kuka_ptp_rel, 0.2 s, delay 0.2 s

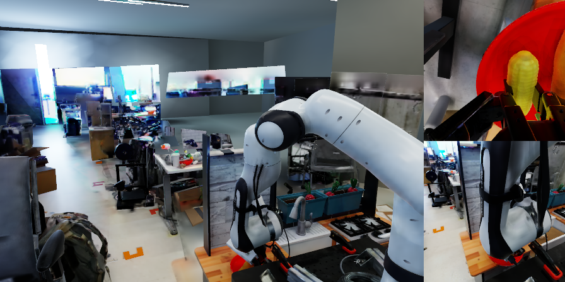R joints 41 58 -14 -122 30 176 76, 457 134 23, 5 -17 -98, 95 30 0, 27. Camera -351 598 763, 93 -30 -22, -31 -95 0

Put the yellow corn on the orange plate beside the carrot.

PTP_REL {A1 0.00, A2 0.00, A3 0.00, A4 0.00, A5 0.06, A6 0.00, A7 0.00}
GRIP(41.7)
